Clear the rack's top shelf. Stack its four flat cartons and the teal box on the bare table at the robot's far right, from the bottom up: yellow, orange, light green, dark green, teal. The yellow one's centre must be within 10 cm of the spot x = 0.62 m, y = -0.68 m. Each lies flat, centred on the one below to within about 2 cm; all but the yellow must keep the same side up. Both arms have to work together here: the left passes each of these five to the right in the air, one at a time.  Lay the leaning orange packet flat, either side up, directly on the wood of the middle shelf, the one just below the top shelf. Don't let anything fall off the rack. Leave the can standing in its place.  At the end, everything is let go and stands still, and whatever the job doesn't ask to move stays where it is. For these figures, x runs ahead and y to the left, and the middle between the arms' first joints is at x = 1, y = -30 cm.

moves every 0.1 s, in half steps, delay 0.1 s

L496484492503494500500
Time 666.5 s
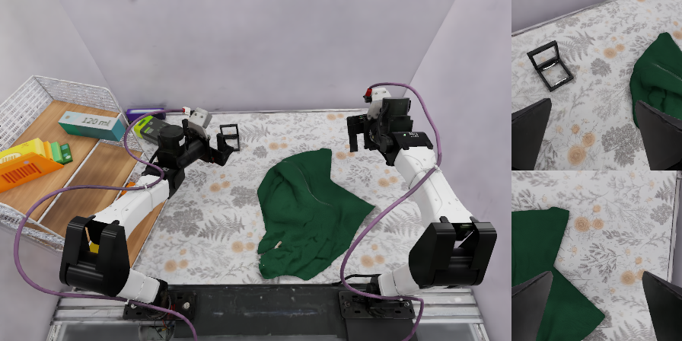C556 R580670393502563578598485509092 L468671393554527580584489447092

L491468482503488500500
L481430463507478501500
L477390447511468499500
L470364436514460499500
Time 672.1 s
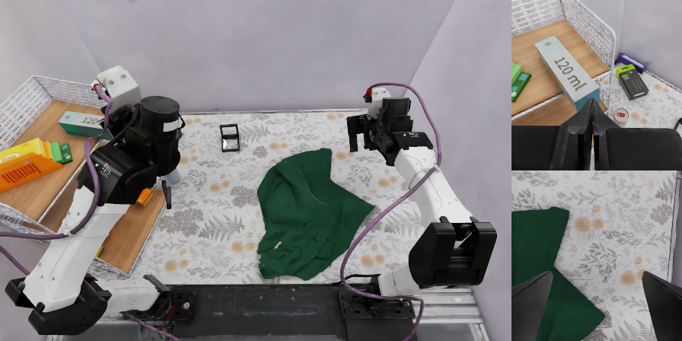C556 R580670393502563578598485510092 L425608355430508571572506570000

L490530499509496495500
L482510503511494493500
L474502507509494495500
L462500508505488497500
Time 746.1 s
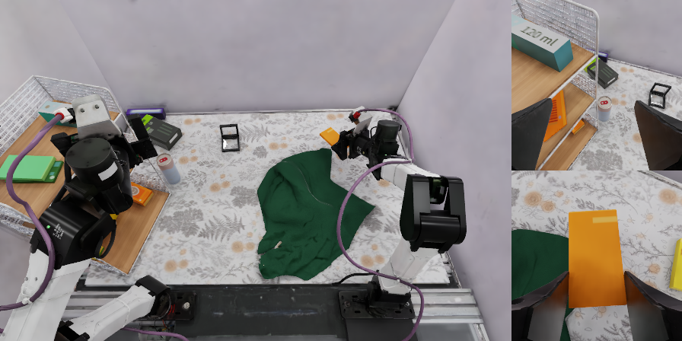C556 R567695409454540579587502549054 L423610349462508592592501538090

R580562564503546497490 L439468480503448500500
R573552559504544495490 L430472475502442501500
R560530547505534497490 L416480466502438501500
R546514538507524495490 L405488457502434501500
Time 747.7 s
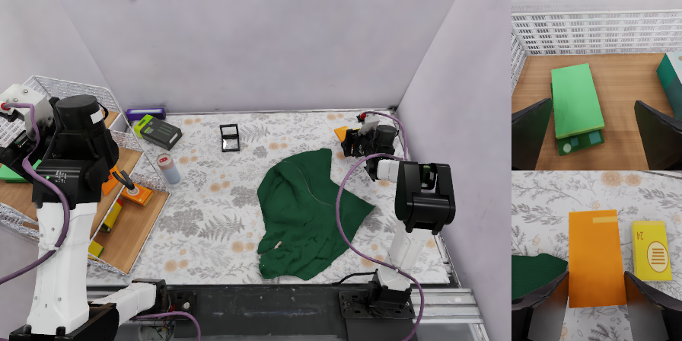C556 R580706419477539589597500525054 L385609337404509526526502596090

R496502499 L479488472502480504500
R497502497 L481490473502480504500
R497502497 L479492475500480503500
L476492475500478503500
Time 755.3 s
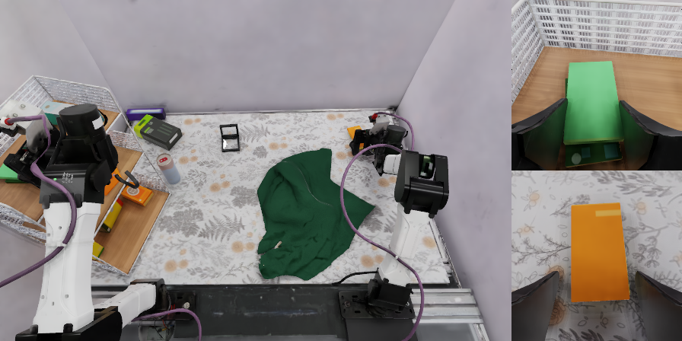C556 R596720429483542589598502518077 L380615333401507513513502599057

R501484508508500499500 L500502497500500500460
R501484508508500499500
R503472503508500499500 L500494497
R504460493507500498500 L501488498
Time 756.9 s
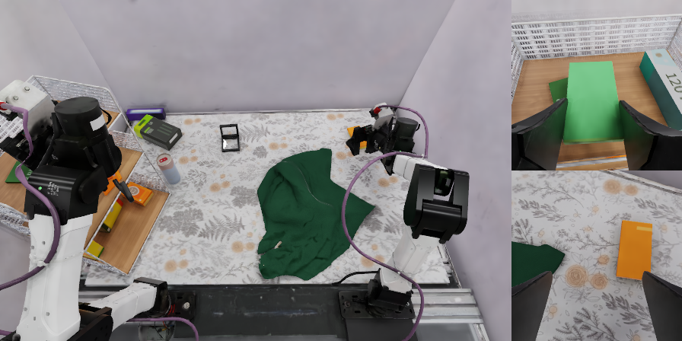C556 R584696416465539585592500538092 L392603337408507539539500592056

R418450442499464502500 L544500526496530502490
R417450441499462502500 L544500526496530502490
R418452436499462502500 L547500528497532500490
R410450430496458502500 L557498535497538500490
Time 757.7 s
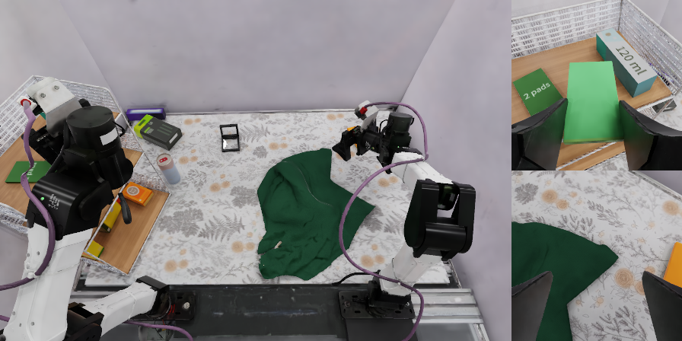C556 R566686404443540572578501562092 L405603342422507563563502578056

R424440442502464501500 L551496532500532500490
R424432442504464501500 L548500527502532501490
R424430439503462503500 L548502524502534501490
R416426432503458503500 L552506522502540501490
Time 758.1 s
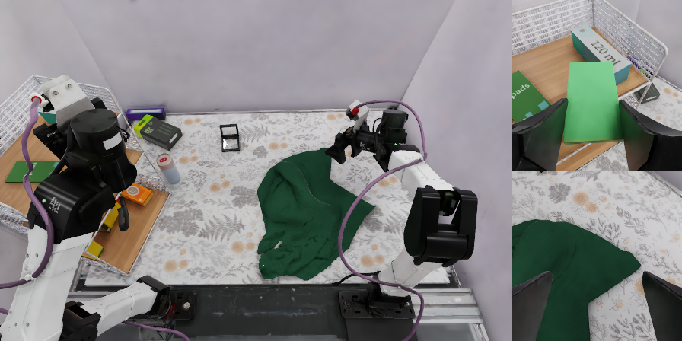C556 R558682399435541564570501571092 L411603345430508571572502570056

R427434441503464503500 L545502522503534500490
R423438436503462503500 L546506520503536500490
R421442429502462504500 L547512521503538500490
R414440423502456504500 L554516519502544501490
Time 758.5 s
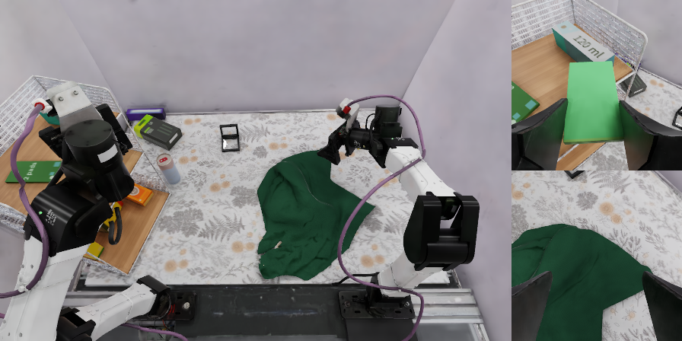C556 R548675393426541553558501581092 L415605345442508581581501558056

R406438419502454504500 L559518520502546501490
R406438416503452505500 L561514520503548500490
R410444417501454506500 L560510519506548499490
R413448414501452506500 L561510517506550499490
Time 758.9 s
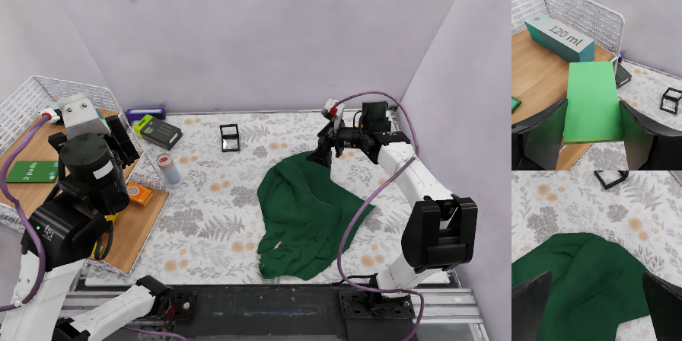C556 R536670386417541539543500590092 L420608345456509590590501544056

R414446413501452506500 L563514521504550501490
R416450414501454506500 L561512520504548501490
R414458413496454505500 L558508517507548501490
R416464414495454503500 L561506514508550499490
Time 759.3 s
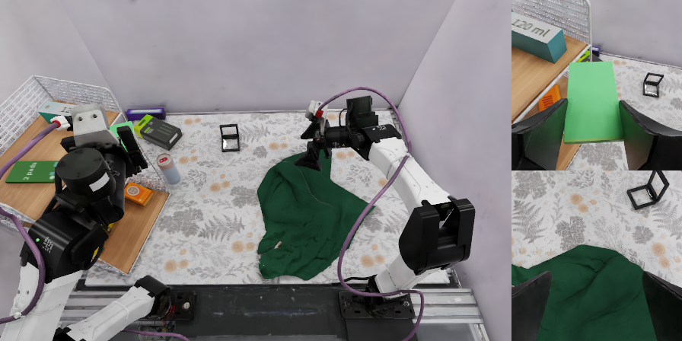C556 R524664378411540523525498597092 L426613346474510596597501526056

R419466416493454505500 L561504514508550499490
R420472418492454504500 L564502514508550499490
R421478416489454504500 L567500514511552499490
R424478416487454503500 L567502514511552499490
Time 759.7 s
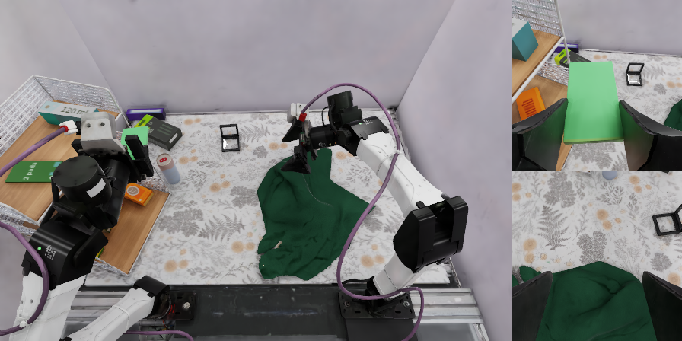C556 R512659370409540507506496600092 L431617346492512599600500508056

R424474413489454504500 L566500511513552500490
R425472412487454503500 L568494510513554500490
R428474411487456503500 L566492508516552500490
R436476418487458503500 L569500505516558500490
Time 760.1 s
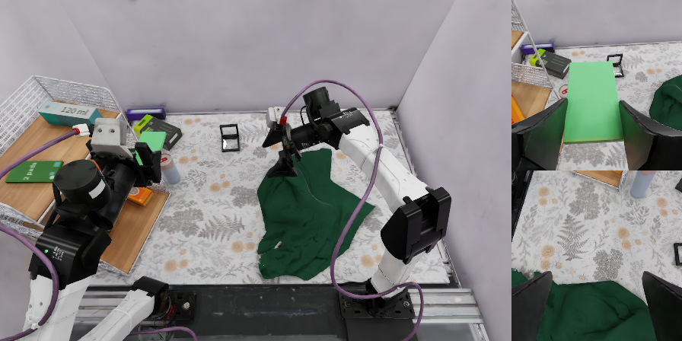C556 R500656362409541489487496599092 L437621347510514599599499490056

R446480421487462503500 L572508501516564500490
R469486437486472501500 L578518494516570500490
R485490449486482501500 L580522489518574500490
R499490457486488501500 L582526483518576500490
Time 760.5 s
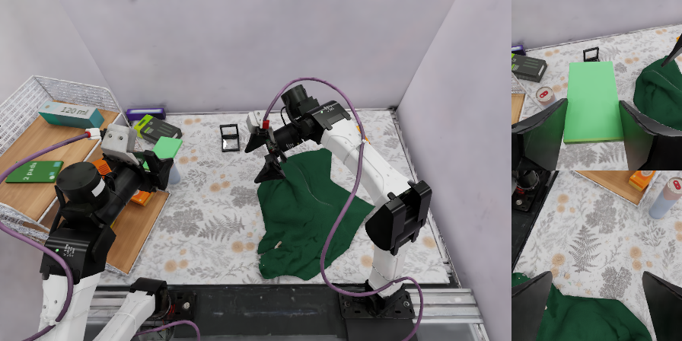C556 R491654356412541477473496596092 L443628348531515594595496469056

R501490464487490503500 L580526479521576500490
R500488466489490504500 L579524477523576501490
R497486469491490505500 L577524476523576501490
R496488473491492505500 L573526475523576501490
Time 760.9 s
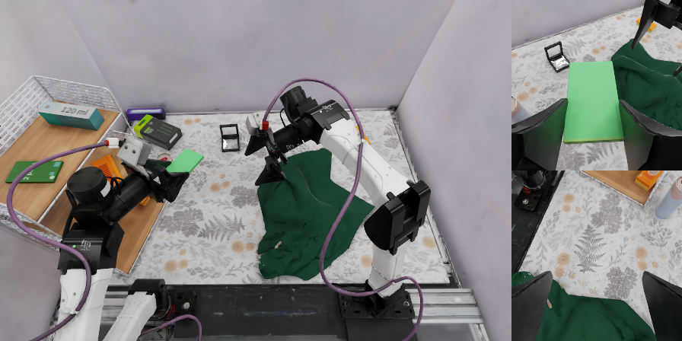C556 R492654355413541474471499596092 L452637346557514581582493444056

R497492479495494503500 L569528474524576499490
R497496487 L563536477523574501490
R499498494 L560540478521572500490
L552530478521562500490
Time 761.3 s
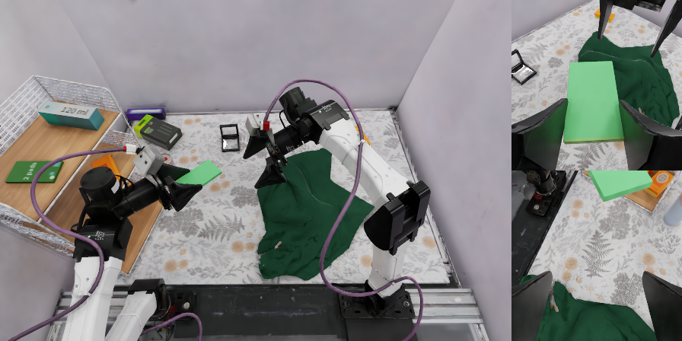C556 R491653352413539470468501595092 L460645344578512561562492422056

L542520478523554501490
R478500492500498500500 L537506484523538501490
R459500484 L536498488522528502490
R446500481500496500500 L535498493517520501490
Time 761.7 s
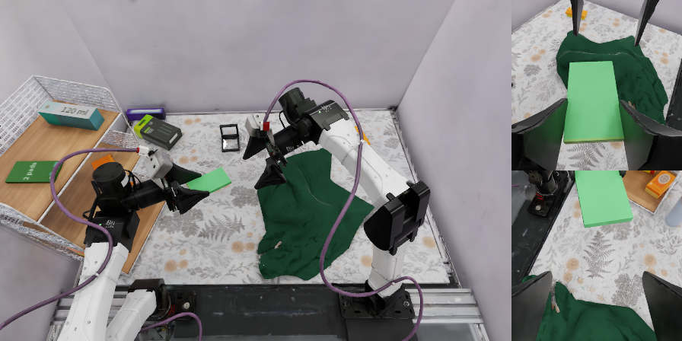C556 R490653351413539469467502594092 L465650343588510546547493412056

R456502490 L525500495516516500490
R466504503 L517502501513510500490
R473506511503504497500 L515504504510508501490
R470508511503504497500 L515502504510506501490
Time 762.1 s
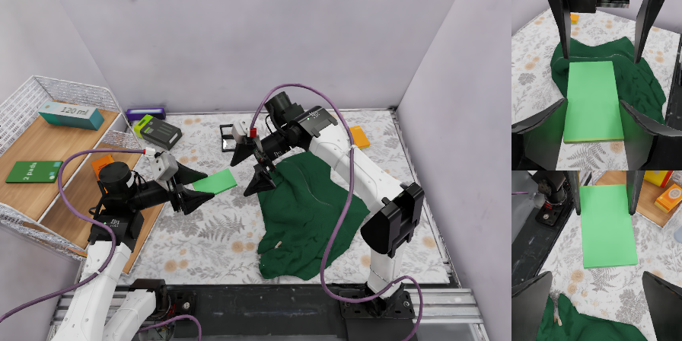C556 R483652345414537464462502593092 L468650342591508542542496409056

R471508510503504497500 L515504504510506501490
R474510507503504497500 L512502505510506501490
R478508510504506495500 L512504505507506501490
R478508513505506497500 L513504503506506499490
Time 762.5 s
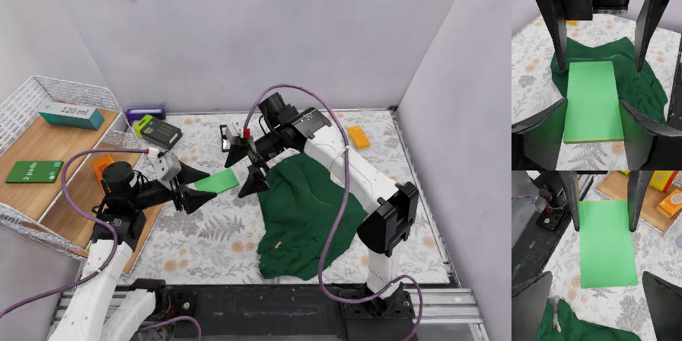C556 R480652344415536462461502592092 L470650343591508541542497409056

R477510515505508497500 L513504503506506499490
R482510516505508497500 L512500502508506499490
R487510518504508495500 L510500501508504499490
R492512519504508495500 L507502501507504498490
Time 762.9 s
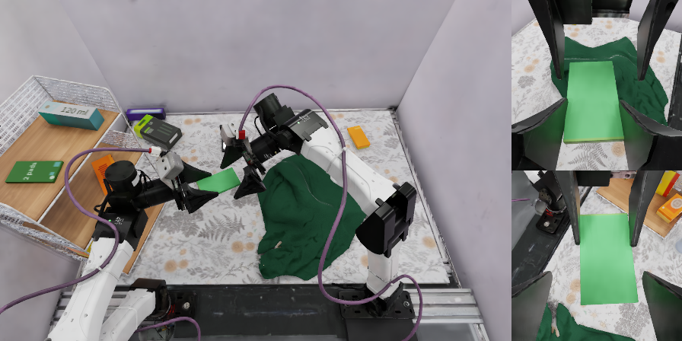C556 R478651343415536462460502592092 L470650343591508541541498409056

R493514520504508495500 L507502498506506499490
R495512519504508495500 L507502498506506499490
R496512520504508495500 L505498497506506499490
R496512517504508495500 L505500497506506499490
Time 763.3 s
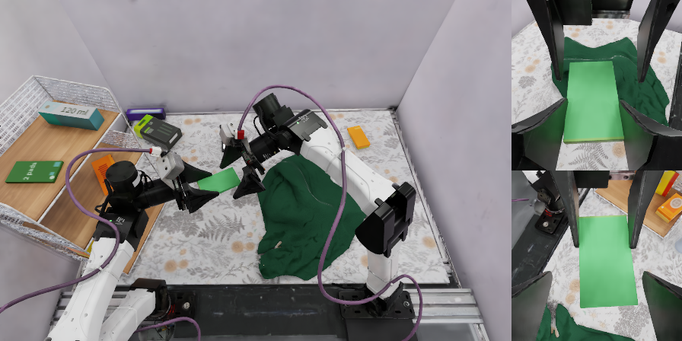C556 R477651344415536463461502592092 L471650344591508541542498409056

R497510513503506497500 L505500497506506499490
R498506509 L504502495
R500504503 L504500495
R501504498 L503498497
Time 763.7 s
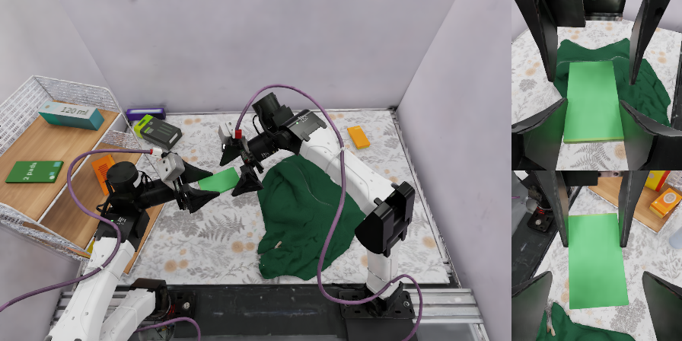C556 R476652346414538466464500593092 L471650344591507540540500408056

R503504497
R503504497
R503504497
R503504497
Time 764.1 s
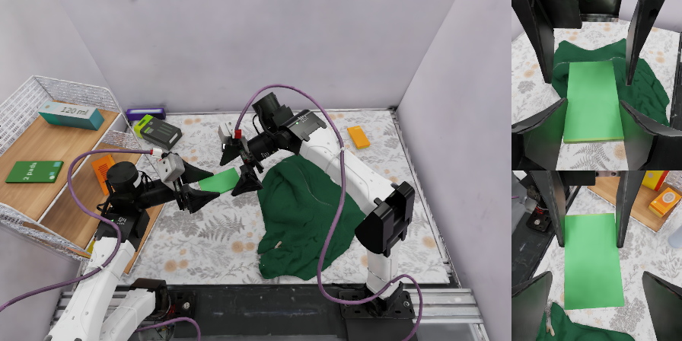C556 R476652346414538467464500593092 L471650343592506539539500408056

R503502497
hold
R501496498
R501496498
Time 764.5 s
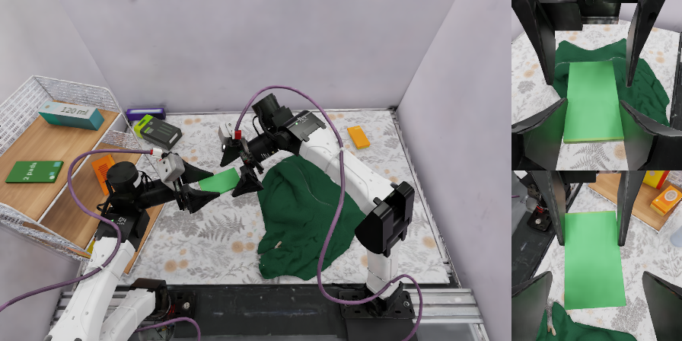C556 R477653346414539466464501593092 L471650343592506539539500408056

R501496498
R501496498
R501496498
R500496497
R500496497
R500496497
hold
R501496498500498500460
R501496498500498500460
R501496498500498500460
R499494502502500501460
